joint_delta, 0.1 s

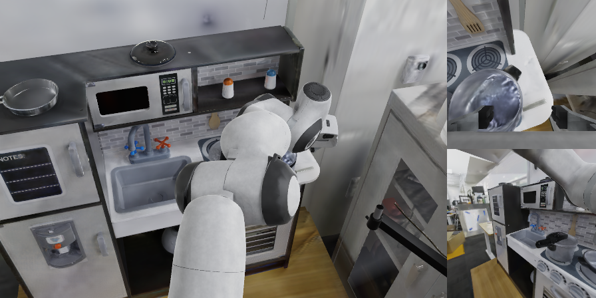R joints -31 53 -20 -74 31 137 8, 565 -562 91, 26 -12 -96, -43 -90 0, 76. Camera -194 58 991, 65 -32 -69, -42 -91 2

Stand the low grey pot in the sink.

R499500502500501501498502
